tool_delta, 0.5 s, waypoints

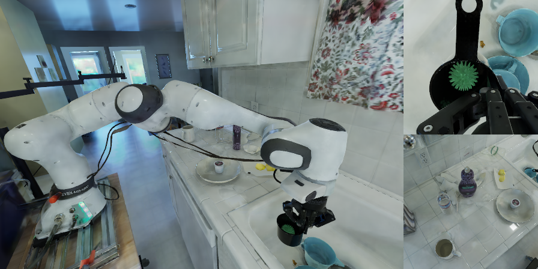R 278 481 354, 2 100 2, 94 -1 -34, 5. Camera 486, -3 38 92, 100 7 0

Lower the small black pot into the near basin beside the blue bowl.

R488482600501498547495
